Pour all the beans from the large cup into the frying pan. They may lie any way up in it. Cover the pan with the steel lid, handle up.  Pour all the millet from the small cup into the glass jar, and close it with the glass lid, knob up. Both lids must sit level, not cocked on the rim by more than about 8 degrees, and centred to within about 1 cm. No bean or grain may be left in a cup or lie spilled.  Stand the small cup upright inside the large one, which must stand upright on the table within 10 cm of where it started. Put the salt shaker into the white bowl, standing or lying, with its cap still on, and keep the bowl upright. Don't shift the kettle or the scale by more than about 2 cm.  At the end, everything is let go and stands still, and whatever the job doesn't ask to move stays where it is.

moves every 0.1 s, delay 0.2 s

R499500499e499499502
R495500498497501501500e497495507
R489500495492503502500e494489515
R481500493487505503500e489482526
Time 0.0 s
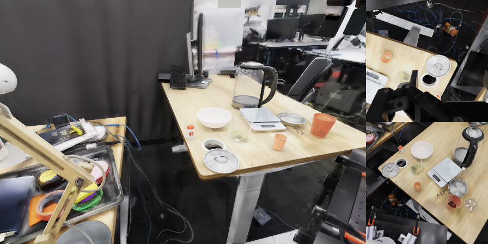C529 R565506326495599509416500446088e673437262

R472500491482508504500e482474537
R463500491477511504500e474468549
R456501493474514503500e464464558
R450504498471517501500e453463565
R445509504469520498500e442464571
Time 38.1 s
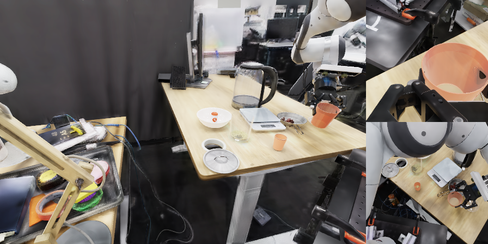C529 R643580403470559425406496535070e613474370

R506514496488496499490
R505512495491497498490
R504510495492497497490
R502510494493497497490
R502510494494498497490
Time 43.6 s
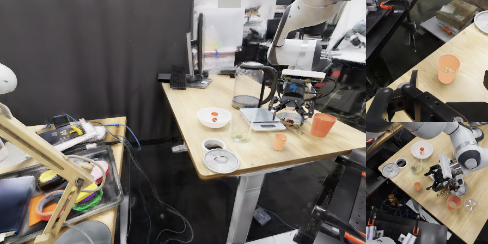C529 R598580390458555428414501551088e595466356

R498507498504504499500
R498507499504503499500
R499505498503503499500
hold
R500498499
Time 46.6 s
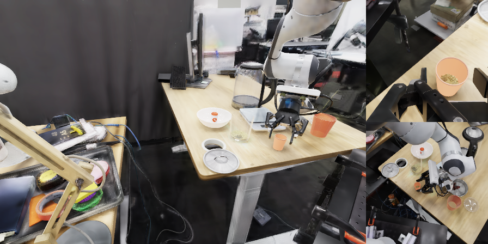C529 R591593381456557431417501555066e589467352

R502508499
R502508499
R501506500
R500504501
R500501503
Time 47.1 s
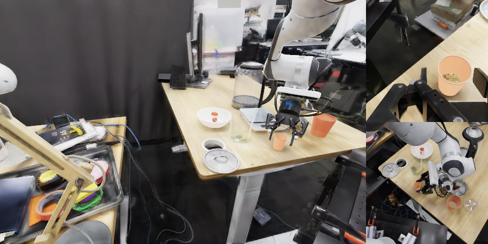C529 R591595380456557431416500554066e589468352

R499499504
R499499503
R500499502
hold
hold
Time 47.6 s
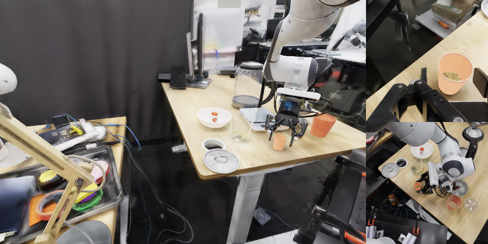C529 R591596381456558431415499553066e588469353

hold
R501499500499500499460
R501498500499500500460
R500498500499500500460
R500498500499500500460
R500498500499500500460
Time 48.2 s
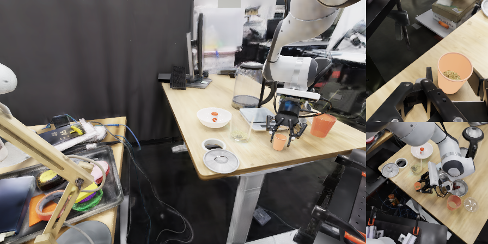C529 R591596381456558431415499553048e588469353

R501498500499500500462
R501498500499500500462
R501498500499500500462
hold
R500498498
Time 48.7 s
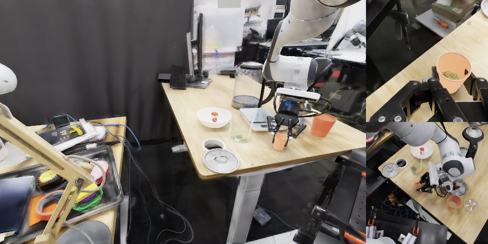C529 R591596381456558431415499553038e588469353

R500499498
hold
hold
hold
hold
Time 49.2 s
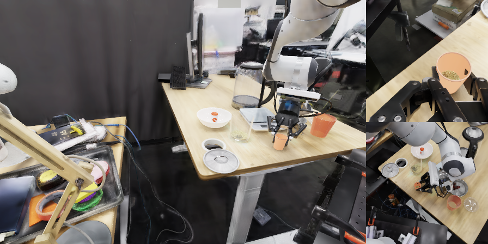C529 R591595381456557431415500553038e589469353

hold
R499490500502503499490
R499479500503505498490
R499472500507511495490
R497466499511517493490
R495464497514521491490
R492465495515524491490
R490467494515525491490
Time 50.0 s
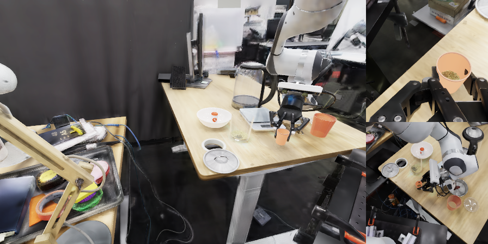C529 R593590383455563436420503560038e588464348

R489469493514526490490
R488471495513526490490
R488472496512526490490
R486475499511526490490
R486477501510526490490
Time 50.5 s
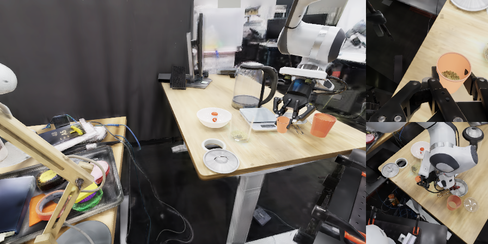C529 R591579386454579460438504579038e589447329

R485482504509526489490
R486485506508526489490
R486490508507525488490
R488493510507525487490
R491496511506523487490
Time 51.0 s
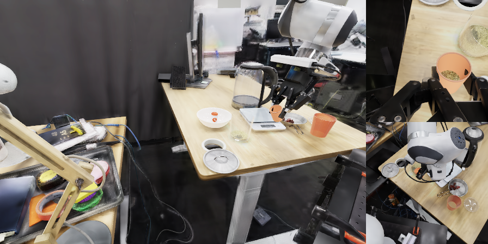C529 R585570391461590482464502593038e592437311

R495498512505521488490
R499499512505518489490
R502499511504513492490
R502498511504510493490
R502497511504509494490
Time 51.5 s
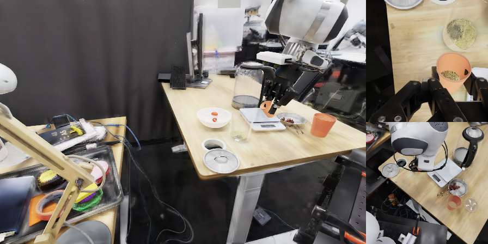C529 R580568394472596493487503599038e588439300

R501497511504509494490
R500497510503509493490
R500497509503509492490
R501498507503507493490
R502499504502505495490
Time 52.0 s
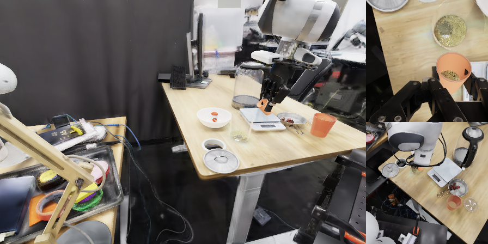C529 R578568398478598497499502600038e584443297

R504500502502503497490
R505500501
R504500500
R503500500
R503500499
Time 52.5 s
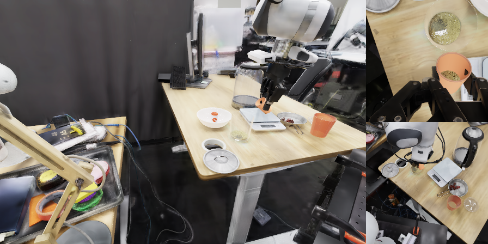C529 R578567399483598499504501600038e581446295

R503500499
R503500499
R503500499
R502500498
hold
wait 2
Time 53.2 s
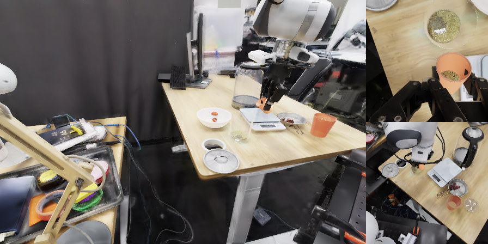C529 R579567399484599501504500600038e581446294

hold
hold
R496502501500500493490
R493503501499500484490
R489505503499499477490
R486508505499499472490
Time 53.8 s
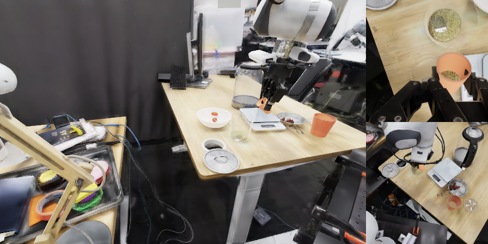C529 R579567399484599501505500600038e581446294

R486511505499499469490
R490514505498500467490
R492514506498500466490
R493515507498501466490
R496514508498501467490
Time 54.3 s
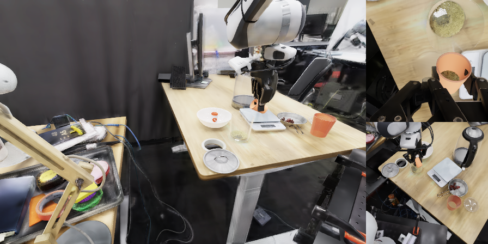C529 R573568398515599500503500600038e573457289

R499513509498502467490
R502510509497502470490
R503507508497502473490
R503505507497502476490
R502504505497502477490
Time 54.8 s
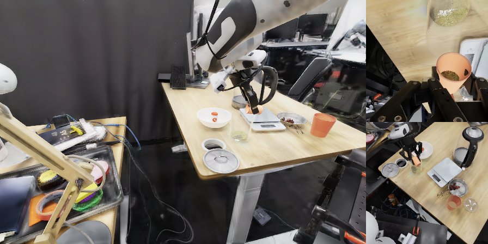C529 R570570399549587501503498600038e564474287

R501504503496502478490
R500504502496502478490
R500504502496502478490
R500505502496502477490
R500505502496502477490
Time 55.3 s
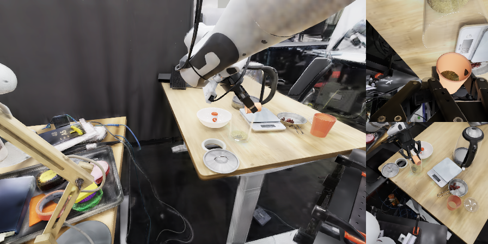C529 R570568400567575500502498600038e561484290

R500506502496503477490
R500506502497503478490
R500506502497503478490
R499506502496503478490e499529539
R499506501496502477490e501527541
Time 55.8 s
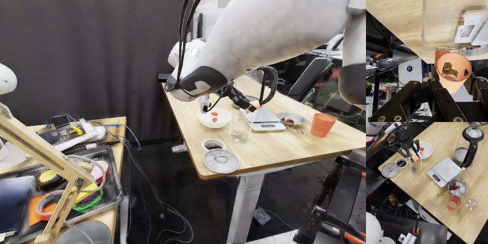C529 R569567400583555500502498600038e559494297

R499507501496503483490
R500508501497503489490
R501507500497503494490
R502506498497503496490
R506503493497503505490
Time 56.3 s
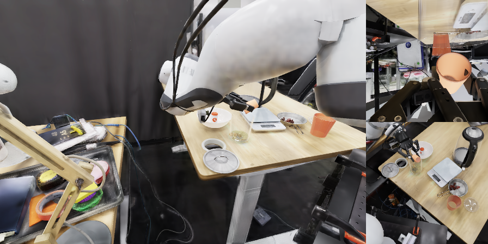C529 R568567401592539500501497600038e558500304

R510501490497503513490
R515501486497503521490
R518501481497502528490
R521502475496502531490
R523504471495501532490
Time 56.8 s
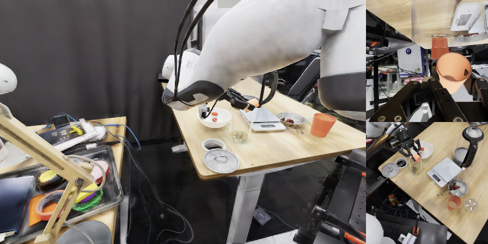C529 R569566402588547500502495600038e559496302

R524507470495500532490
R525509470495499532490
R524509471496499533490
R524508471496499533490
R522508471496499533490
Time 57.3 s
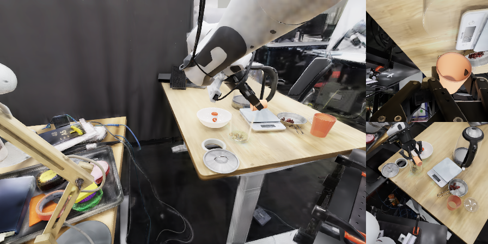C529 R574565399570572500504496600038e562480290

R521508472496499533490
R519509472497499533490
R518510473497498533490
R517511474497498533490
R516512474498498533490
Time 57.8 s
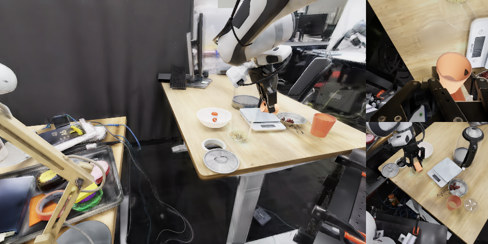C529 R582566393537593501505497600038e572461282

R514514476498498533490
R513515477498498533490
R510518479499498533490
R508519482499498533490
R506520485500498533490
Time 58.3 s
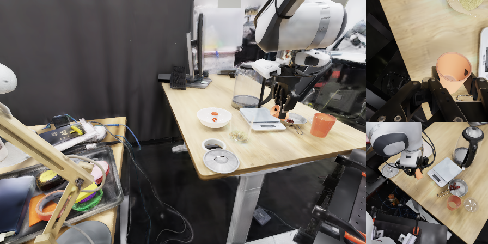C529 R589570388502600502505498600038e584444285

R504521488500499533490
R502521492501499533490
R500520495501499532490
R498518498503499532490
R497518499503499531490
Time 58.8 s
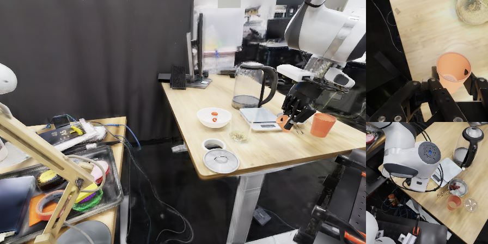C529 R592578383465594501505501600038e599432304

R498520500504499530490
R501523501504500528490
R504527503504500525490
R506530503503500522490
R507529503503499516490
